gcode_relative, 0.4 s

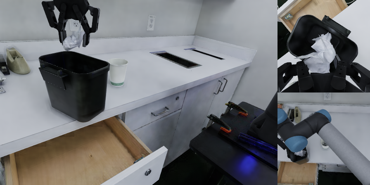R 479 581 221, 0 1 -100, 63 78 1, 47. Camera 30 754 329, 62 -61 -49, -66 -75 11

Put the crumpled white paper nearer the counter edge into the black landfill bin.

G91 G1 X0.7 Y-0.9 Z-0.5 A0.1 B-0.1 C0.1 S6.4
